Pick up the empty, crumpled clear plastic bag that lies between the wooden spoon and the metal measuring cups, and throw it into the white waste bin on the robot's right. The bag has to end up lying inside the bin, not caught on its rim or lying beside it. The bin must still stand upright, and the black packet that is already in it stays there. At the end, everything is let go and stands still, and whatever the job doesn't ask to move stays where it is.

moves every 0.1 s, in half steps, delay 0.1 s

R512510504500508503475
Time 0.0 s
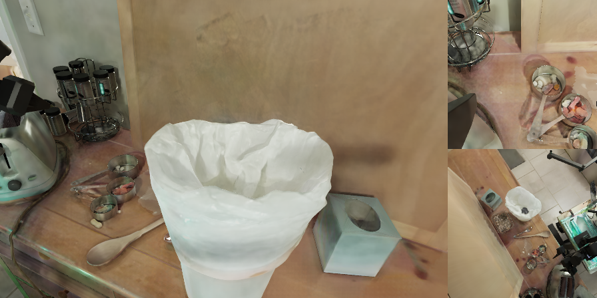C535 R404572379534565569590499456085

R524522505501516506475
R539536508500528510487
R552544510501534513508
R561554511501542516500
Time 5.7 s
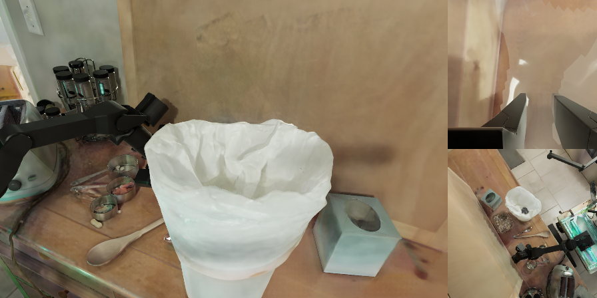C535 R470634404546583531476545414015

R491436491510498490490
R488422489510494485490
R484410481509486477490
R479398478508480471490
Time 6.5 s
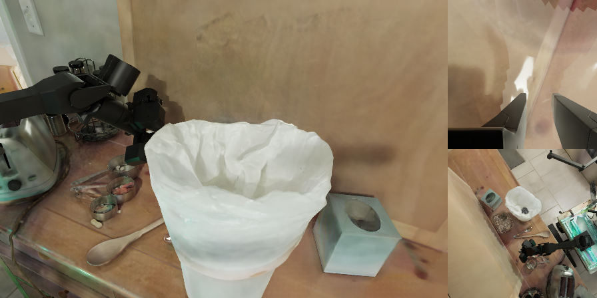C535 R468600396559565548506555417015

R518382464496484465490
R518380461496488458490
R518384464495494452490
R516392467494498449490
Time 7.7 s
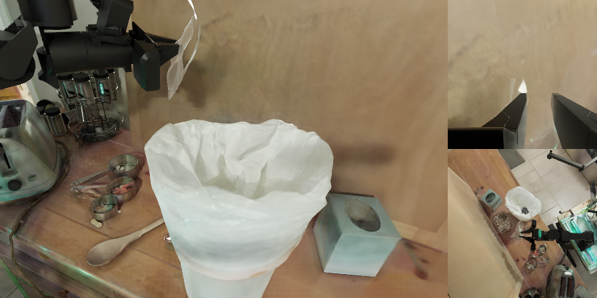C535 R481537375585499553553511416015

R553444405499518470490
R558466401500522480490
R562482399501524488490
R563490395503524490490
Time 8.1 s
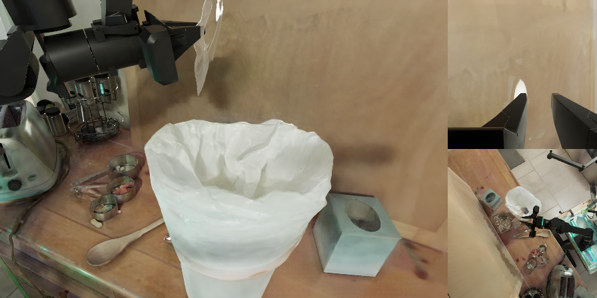C535 R493527356589483542543500410015

R563498398503524492490
R565506399502524497490
R555520416500520503490
R548532433498516506490
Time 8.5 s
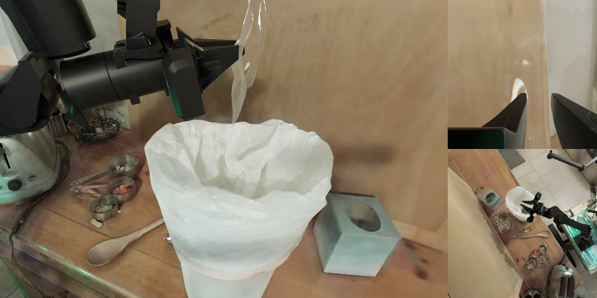C535 R506529335594480526527500404015

R534530456498510506490
R524524470498506506490
R509510487
R500498497
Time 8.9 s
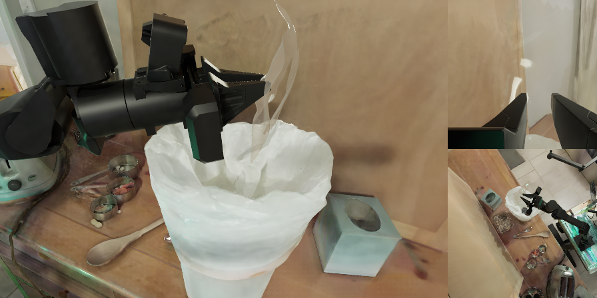C535 R513535326597485520520500402015

R494492501
R497494500
R498494499
R498494499
R498496499
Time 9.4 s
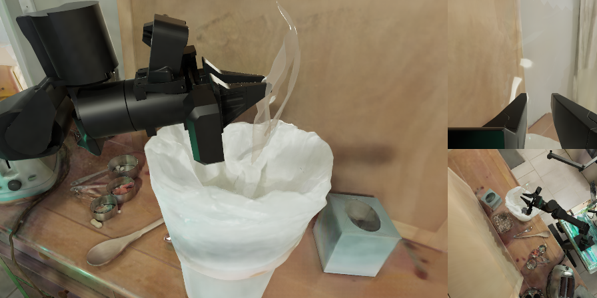C535 R513535326597485520520500402014

hold
hold
R499500502500500500540
R498498499500500500540
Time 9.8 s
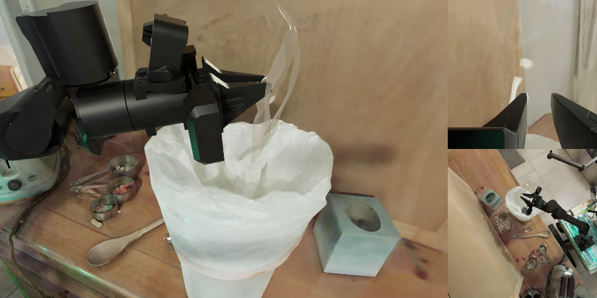C535 R513535326597485520520500402017

R500500500500500500540
R500498500501502498520
hold
hold
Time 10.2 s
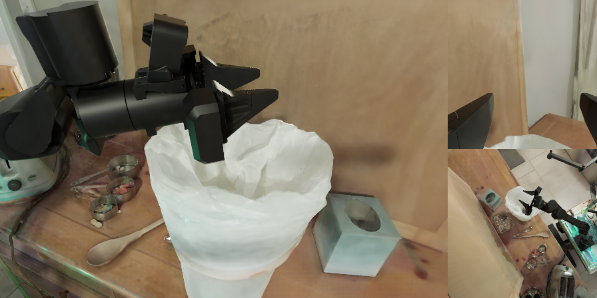C535 R513535326597484520520500402061

hold
hold
R480496503500498500500
R462496505
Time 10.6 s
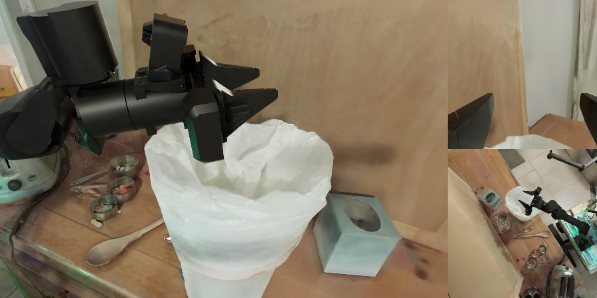C535 R513535326597485520520500402061

R435492508500494500500
R419486511500492500500
R409486514500492500500
R405486516500492500500
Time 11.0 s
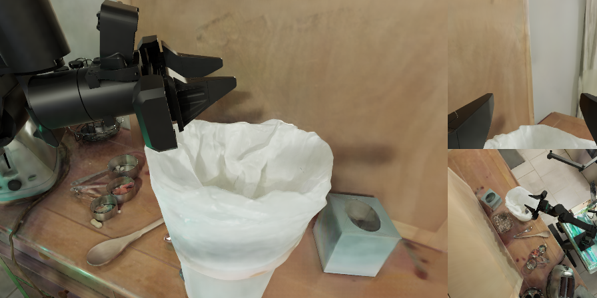C535 R499532328596485524524500403061

R410488512500492500500
R419488511500494500500
R440492509
R457494506500496500500
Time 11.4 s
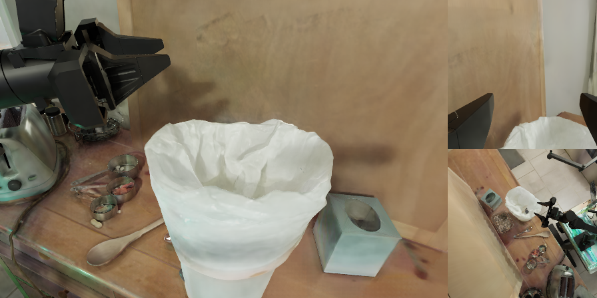C535 R482528331594484529529500404061

R479498502
R496500499
hold
hold
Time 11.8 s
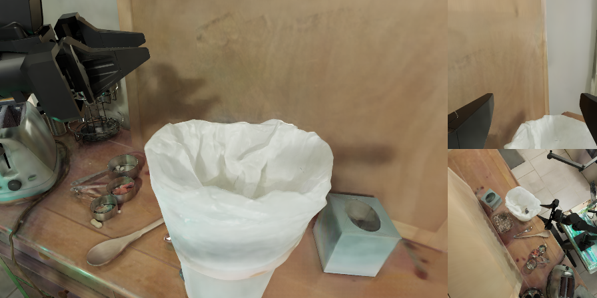C535 R478528331594484530530500405061

hold
hold
hold
hold
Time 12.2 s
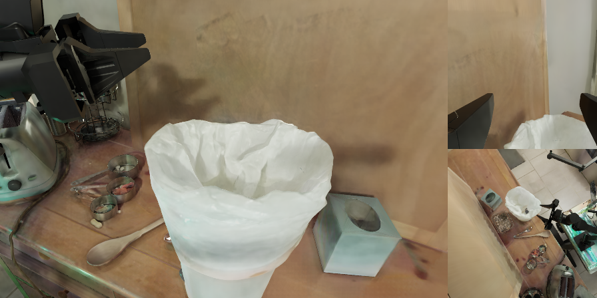C535 R478528331594484530530500405061

hold
hold
hold
hold
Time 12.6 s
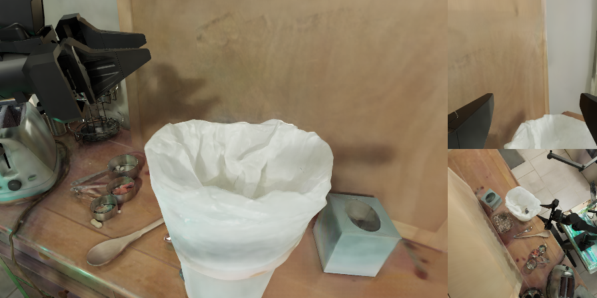C535 R478528332594484530530500405061

hold
hold
hold
hold
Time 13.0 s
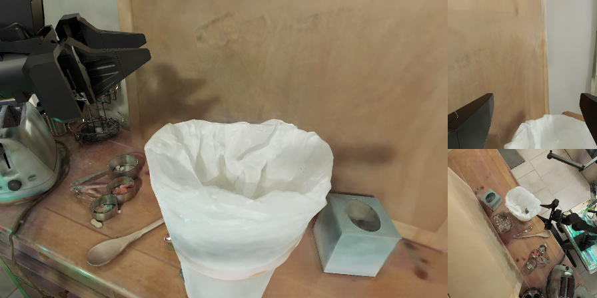C535 R478528332594484530530500405061

done
